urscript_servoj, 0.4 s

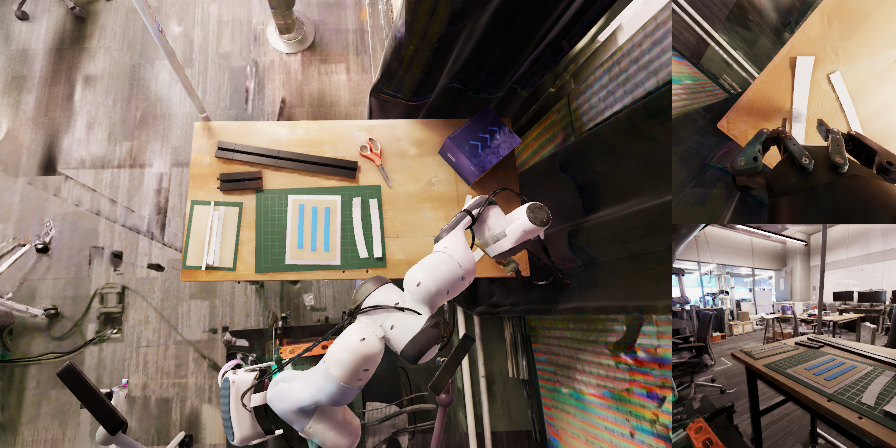R joints -35 49 -24 -75 19 121 -14, 455 -588 32, 0 0 -100, 72 69 0, 51. Camera 225 -60 1308, 24 -1 -97, -3 -100 0
servoj([-0.6057, 0.8609, -0.4233, -1.3110, 0.3264, 2.1121, -0.2513])
rq_move(108)

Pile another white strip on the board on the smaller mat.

servoj([-0.6117, 0.8824, -0.4179, -1.3150, 0.3298, 2.1377, -0.2563])
rq_move(107)
